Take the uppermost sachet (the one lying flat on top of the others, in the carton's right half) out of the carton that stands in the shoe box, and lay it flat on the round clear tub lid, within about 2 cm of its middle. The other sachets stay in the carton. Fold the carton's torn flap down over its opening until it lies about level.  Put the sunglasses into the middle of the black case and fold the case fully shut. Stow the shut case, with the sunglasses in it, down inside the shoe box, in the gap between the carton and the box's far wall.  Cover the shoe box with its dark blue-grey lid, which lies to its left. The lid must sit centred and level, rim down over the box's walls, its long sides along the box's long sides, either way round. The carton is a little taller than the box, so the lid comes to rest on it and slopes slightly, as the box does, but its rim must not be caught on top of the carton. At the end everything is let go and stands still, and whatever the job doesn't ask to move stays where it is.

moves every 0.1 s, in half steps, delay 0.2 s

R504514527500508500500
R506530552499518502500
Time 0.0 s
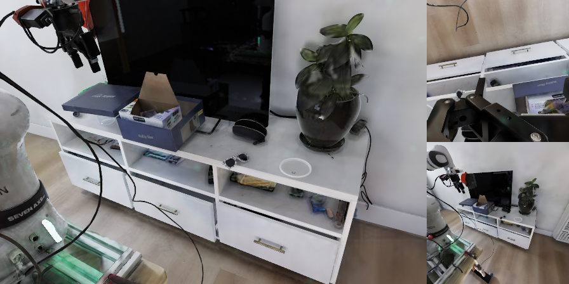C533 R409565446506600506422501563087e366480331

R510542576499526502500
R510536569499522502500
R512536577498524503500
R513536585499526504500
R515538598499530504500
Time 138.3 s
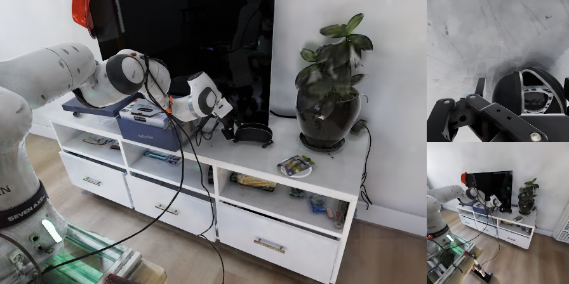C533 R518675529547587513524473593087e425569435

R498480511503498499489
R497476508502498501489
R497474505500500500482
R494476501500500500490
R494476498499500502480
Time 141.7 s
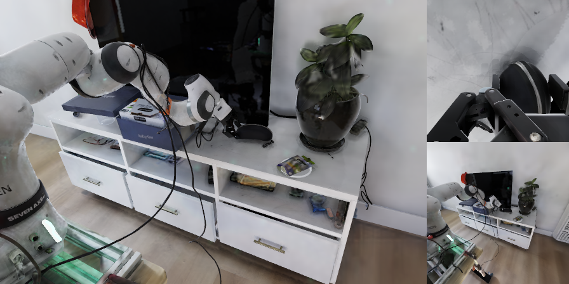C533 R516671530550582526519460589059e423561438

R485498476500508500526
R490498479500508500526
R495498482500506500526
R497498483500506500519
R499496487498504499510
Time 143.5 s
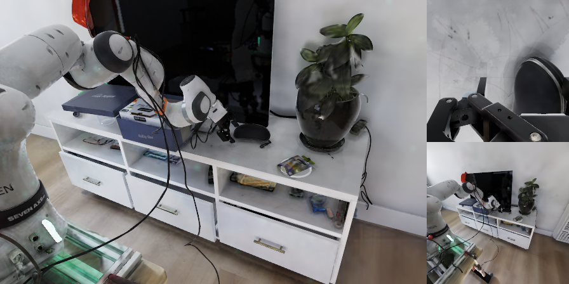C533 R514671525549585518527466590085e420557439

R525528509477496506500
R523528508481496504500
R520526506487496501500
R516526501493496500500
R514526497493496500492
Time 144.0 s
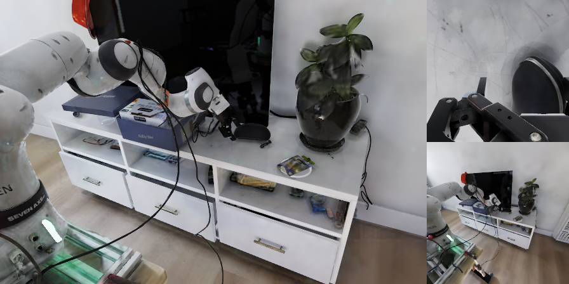C533 R515671528546588509528476593085e422562438

R512524493493496500492
R509524489492496502494
R509528482492498502500
R508526481492500502500
R505526482493500503500
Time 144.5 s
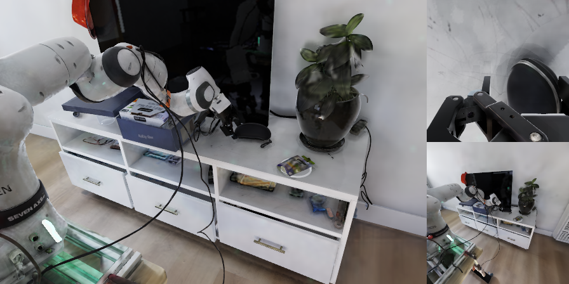C533 R516671529547588509526476593077e424565437

R500524481493500503500
R498524482493500503500
R497522483493500503500
R497522483495502504500
R497520483495502504460
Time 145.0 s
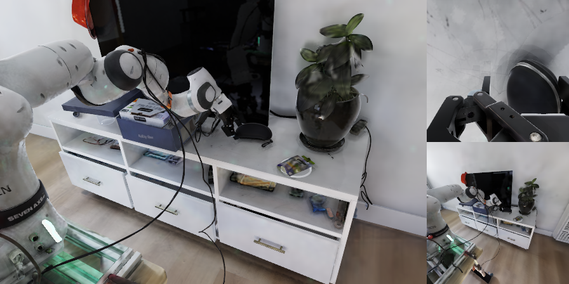C533 R517671529547588509526476594077e425567436

R495518482495502504460
R496520481495502504460
R495528471492502504460
R495532468492502504460
R495532468492502504460
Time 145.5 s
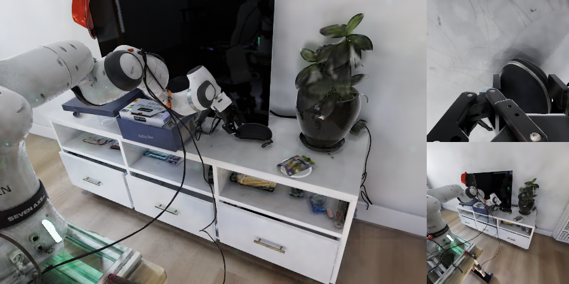C533 R518670531548587511525475593058e425567436

R495530468492502504460
R495532468492502504490
R495530468492502504490
R495530468492502504490
R495530468492502504490
R495530468492502504490
R495530468492502504490
R495530468492502504490
R495530468492502504490
R500500500500500500490
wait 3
R500500500500500500530
R500500500500500500530
R500500500500500500530
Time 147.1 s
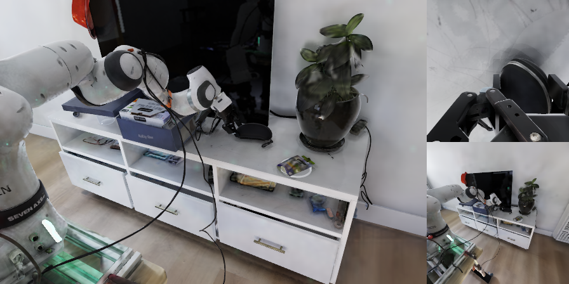C533 R518670531548587511525475593057e425567436

R499496504500500500522
R498488511503498499513
R496482517
R495480518
R498482518
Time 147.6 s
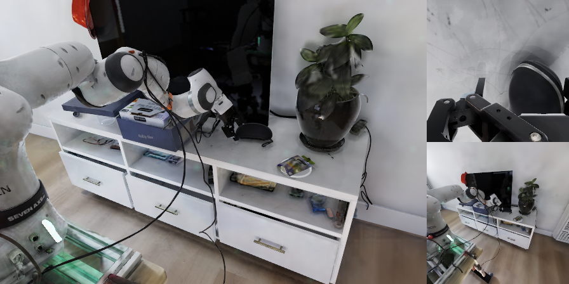C533 R518672529547588509526477594088e425567435

R498486513
R500492507
hold
hold
hold
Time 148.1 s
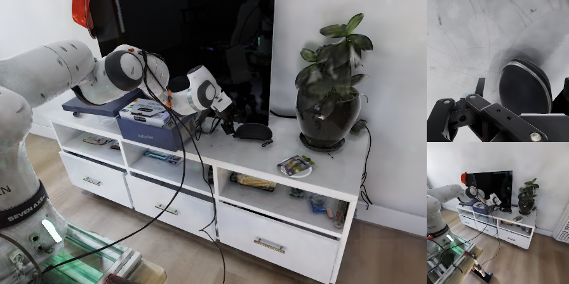C533 R518670531547587511525475594088e425567436

R499504497
R499504497
R499504497
hold
hold
hold
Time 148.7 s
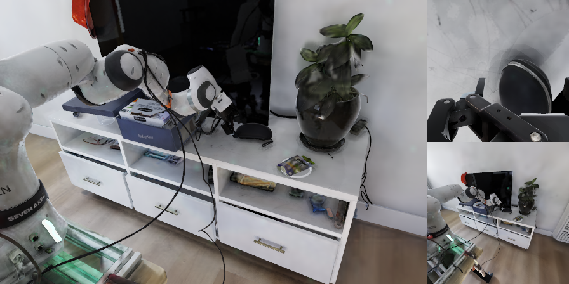C533 R518670531547587511525475593088e425567436

hold
R502502501502500501500
R504506501506500502500
R507508500508500503500
R510512499509500504500
R513512499511500505500
R512512500511498505500
R512512500511498505500
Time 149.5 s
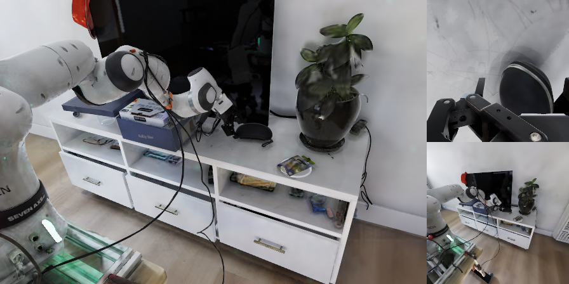C533 R518671531547587514525471592088e426567435

R511512502511498505500
R507510497507498504500
R504508493501498506500
R500506488497498505500
R499502487495498504500
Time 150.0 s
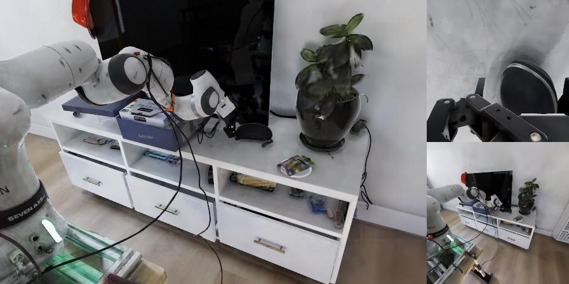C533 R520673531545587519525467591088e427567434

R498500484492498504500
R496498481491500506500
R496498481491500506500
R494500480488500507500
R493502478488500507500
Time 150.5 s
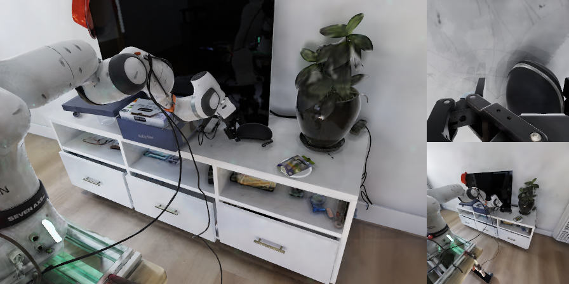C533 R520673529545588518524469592088e428567434

R491504477486502507500
R489506476486502507500
R489508473483502508500e507490497
R490508475486502507500e507492497
R494508477488502507500
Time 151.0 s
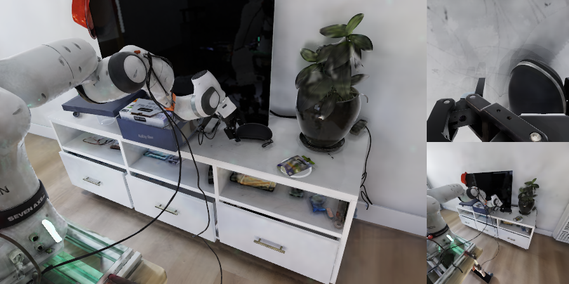C533 R519673528544589515524473593088e428566434

R500506478491504506500
R502504479492504504500
R502504479492504504500
R502504479492504504500
R502504479492504504500
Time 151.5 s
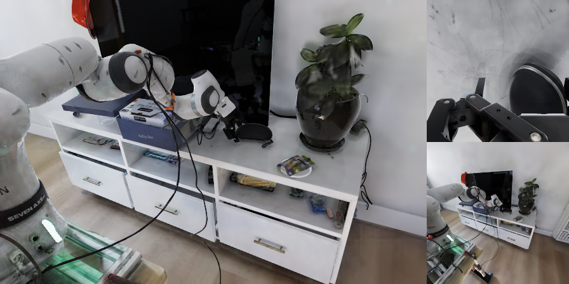C533 R518674528543589514523474594088e428565434

R501506484495504504500
R500508488
R500508493
R499508494
R501508496
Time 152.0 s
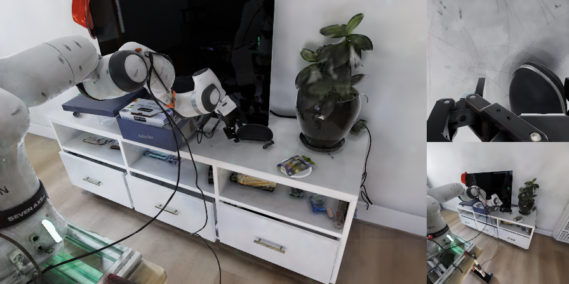C533 R518673526542590511526477594088e428564434

R501508496
R501508496
R501508496
R501508496
R501508496
R501508496
R501508496
R500502493
R500498493
R499494490
R499492487
R497490486500500500495
R494488487500498500495
R495488489500498500490
R494492491501498498494
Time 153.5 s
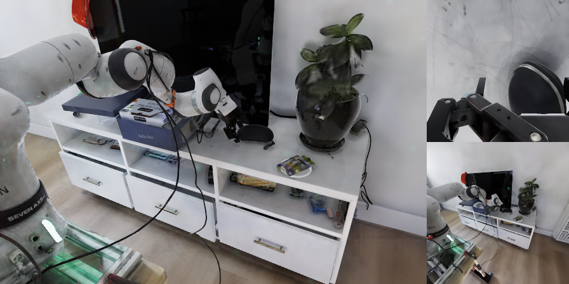C533 R519672525541591510527478594082e428562434

R493494496501498498488
R492500495501498498493
R493502496501496498494
R493506493
R493506496
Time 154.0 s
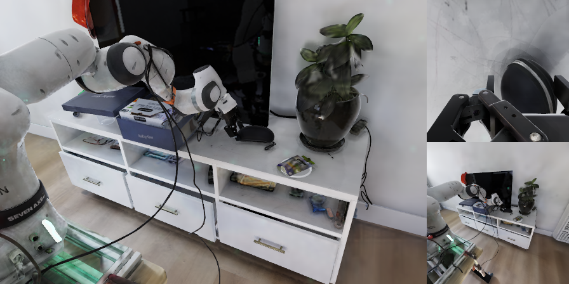C533 R519670524541591509527478594069e428559435

R493506496
R493508496
R495508497
R495508497
R495508497
R495508497501498498460
R495508497501498498460
R494510494499498497460
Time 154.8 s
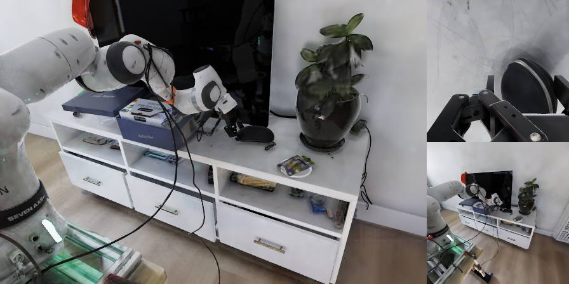C533 R519670525541591510527478594062e428559435

R494514491498498499460
R494514491498498499460
R494514491498498499460
R494514491
R494514491
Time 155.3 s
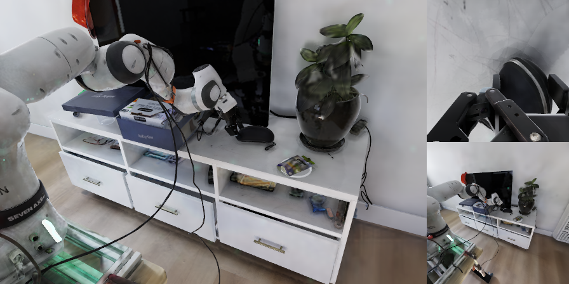C533 R519669525541591510527477594058e428559435

R494514491
R494514491
R494514491
R494514491
R494514491
R494514491
R494514491
R494514491
R494514491
R494514491
R494514491
R494514491
R494514491
R494514491
R494514491
R498506499
R504500505
R504500505498498499530
R502500504498498499530
R502500504498498499530
R504496512501498498521
R507490519505498496512
R509482527506496494500
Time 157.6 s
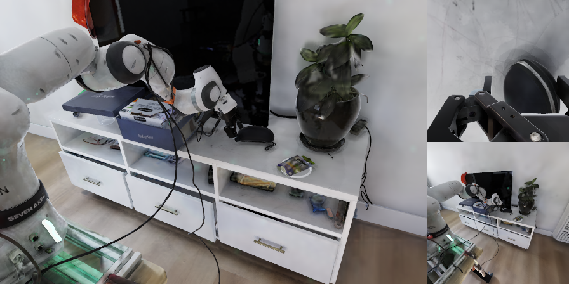C533 R518672522540591507528481594084e428559435

R509478527506496494500
R509480527506496494500
R507486519505498496500
R507494512
R504500505
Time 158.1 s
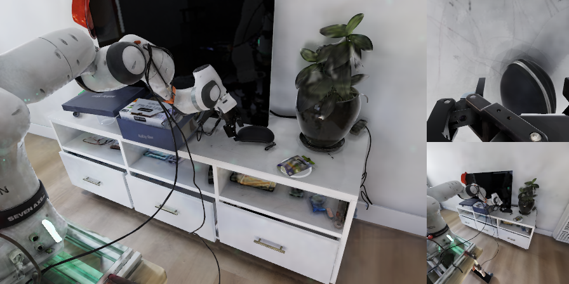C533 R518670525541591509526479594087e428559435

R503504502
R502504501
R500504500
hold
hold
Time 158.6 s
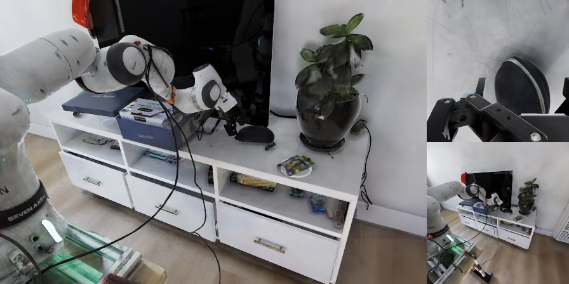C533 R519670525542590510525478594087e428560435

hold
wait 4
R504506498502500501500
R508512498502496501500
R511518498
R516522498503492499500
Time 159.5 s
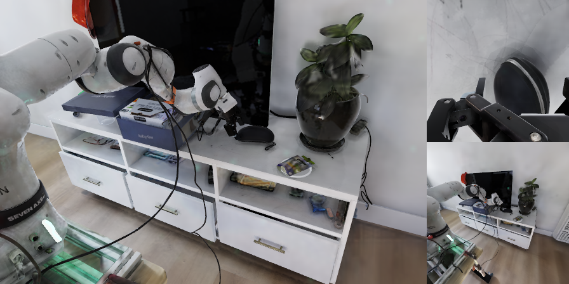C533 R519670525542590510526478594087e428561435

R516518501503492499500
R516518501503492499500
R516516501502492501500
R515514503503492502500
R511510505503494502500
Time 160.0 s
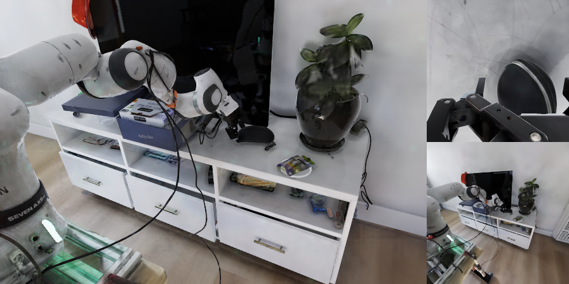C533 R521673525542590511523477595087e429564434

R508506505503496502500
R503504507503496502500
R501502506
R502500504502496504494
R502500504502496504494
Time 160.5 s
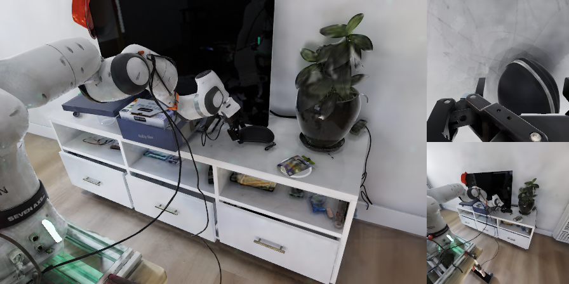C533 R522674525543590512521477595086e430566433

R502498504502498504489
R502496501502498501493
R500496500502500501460
R497496501500500500460
R496498499499500502460
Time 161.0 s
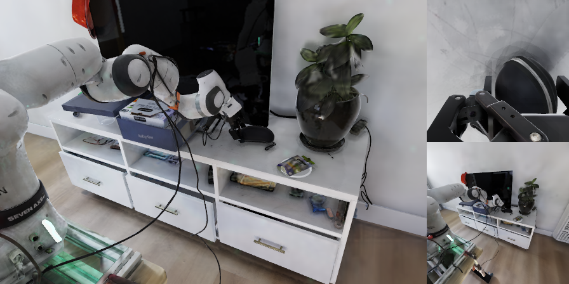C533 R523673525542590514521476595071e431566432

R497498498499500502460
R497498498499500502460
R497498498499500502460
R497498498
R497498498
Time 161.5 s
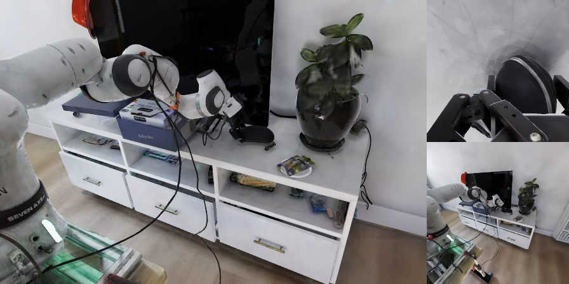C533 R523673525542590514521476595068e431566432

R497498498
R497498498
R497498498
R497498498
R497498498
R498498496
R499498494
R501498496
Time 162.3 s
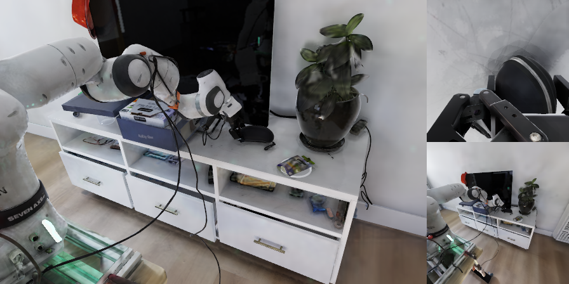C533 R522673526541590515520475595068e431566432

R501498496
R501500496
hold
hold
hold
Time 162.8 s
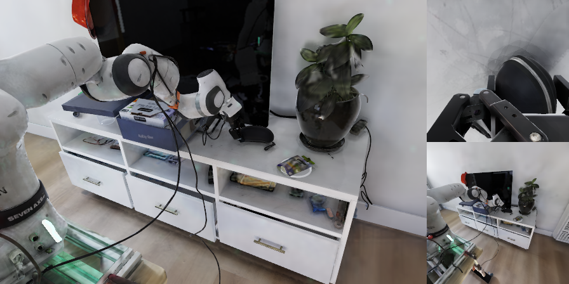C533 R522673525541590514521476595068e431565432

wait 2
R496468492
R490436486
R487398484501500503490
R484370487504500505490
R482350488506502509490
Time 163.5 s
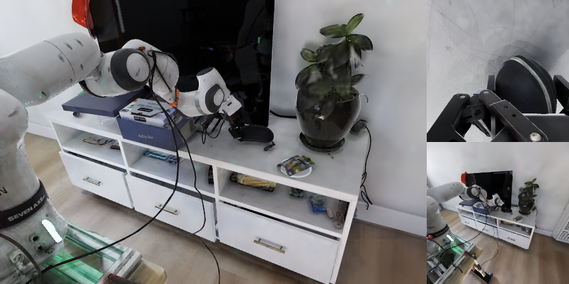C533 R522668524540591513521477595068e430557433

R475342491507502512490
R464348496509504515490
R452358500507504519490
R436376510507506522490
R425392523508506524490
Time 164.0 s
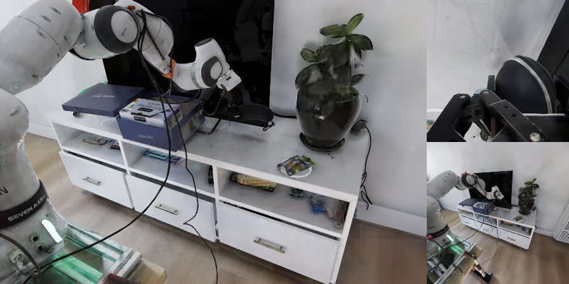C533 R519640526536592516524475594068e428534433

R420420531509508523490
R421440537510508521490
R427458538510508518490
R430470540510508518490
R433474544510510518490
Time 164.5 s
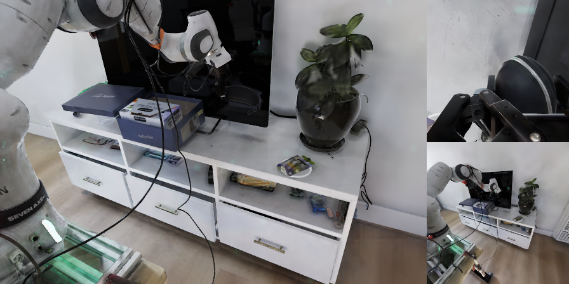C533 R502623533523595519529475592068e424519430

R430474548510512518490
R454478537508512513490
R454476541508512513490
R452476545508512513490
R443474551509514515490
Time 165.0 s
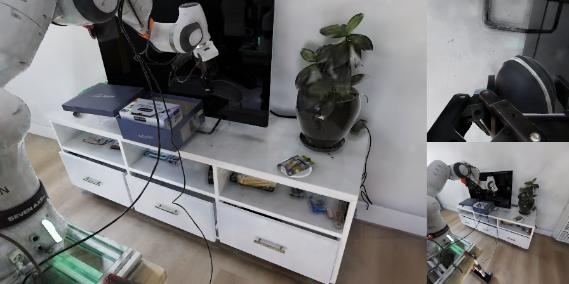C533 R489620539515597521532475591068e421516430

R459476545508512513490
R457474548508512513490
R456474552510512514490
R447472559511514517490
R463476550508512513490
